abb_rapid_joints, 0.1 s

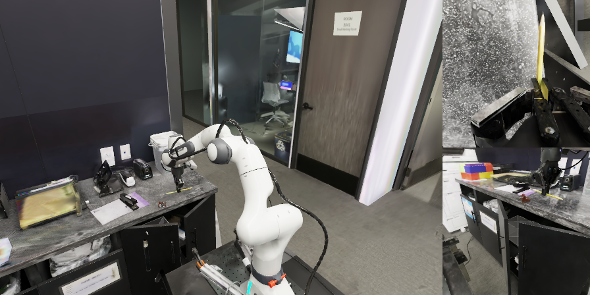R joints -8 41 15 -83 -11 123 -73, 718 51 71, 0 1 -100, -99 13 0, 7. Camera -542 554 923, 77 -49 -40, -54 -84 0
MoveAbsJ [-7.6,41.0,14.8,-83.3,-11.0,123.1,-73.1], vmax, fine, tool0;
g_MoveTo 7.0;

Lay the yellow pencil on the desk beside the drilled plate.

MoveAbsJ [-7.5,41.7,14.8,-82.5,-11.1,123.2,-73.3], vmax, fine, tool0;
g_MoveTo 0.5;
